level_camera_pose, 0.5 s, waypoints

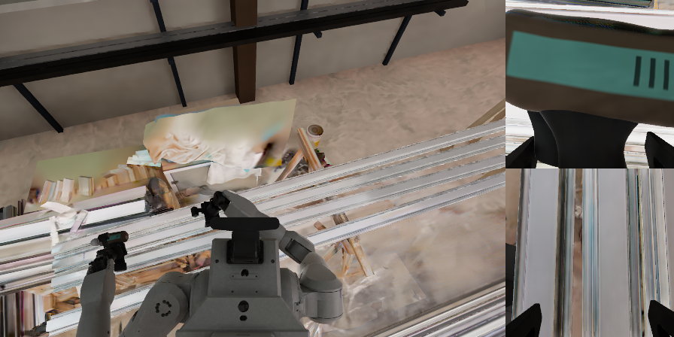R -229 1262 495, -48 86 -14, -30 -1 95, 74. L -660 1305 359, -21 80 56, 93 -1 36, 72. Camera 2291, 1 84 54, 100 -1 0
R443815374452586486470499595074 L335826340479580556593499536072

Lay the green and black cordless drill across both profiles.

R443815374452586486470499595075 L319827333483578560595497531031
